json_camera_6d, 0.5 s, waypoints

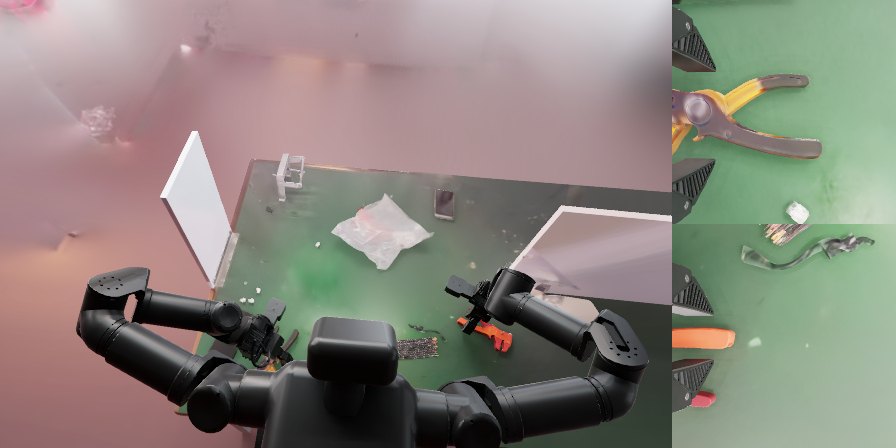R 427 320 1246, -3 56 83, 49 -71 50, 40. L -194 406 1173, -3 56 83, 92 34 -20, 79. Camera 1222, 3 -57 -82
{"right": {"position": [0.427, 0.320, 1.246], "rotation": [-0.870, -0.422, 0.256, 0.492, -0.711, 0.502], "gripper": 0.040}, "left": {"position": [-0.194, 0.406, 1.173], "rotation": [0.390, -0.755, 0.526, 0.920, 0.339, -0.195], "gripper": 0.079}}

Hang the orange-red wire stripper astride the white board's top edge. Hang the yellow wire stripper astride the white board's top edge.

{"right": {"position": [0.426, 0.326, 1.255], "rotation": [-0.870, -0.421, 0.255, 0.491, -0.711, 0.503], "gripper": 0.040}, "left": {"position": [-0.195, 0.412, 1.181], "rotation": [0.388, -0.755, 0.529, 0.921, 0.338, -0.194], "gripper": 0.077}}
